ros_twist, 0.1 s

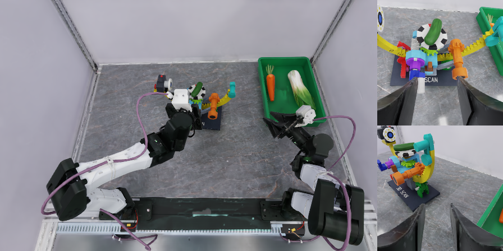R 295 -234 202, 75 64 15, 65 -76 0, 33. L 305 50 230, 95 -21 -23, -16 -97 20, 54. Camera -149 24 948, 48 4 -88, 1 -100 -4

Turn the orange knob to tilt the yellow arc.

right_twist: {linear: {x: 0.000, y: 0.000, z: 0.000}, angular: {x: 0.00, y: 0.00, z: 0.00}}
right_gripper: {position: 0.033}
left_twist: {linear: {x: -0.008, y: -0.086, z: -0.119}, angular: {x: -0.33, y: -0.17, z: 0.11}}
left_gripper: {position: 0.054}
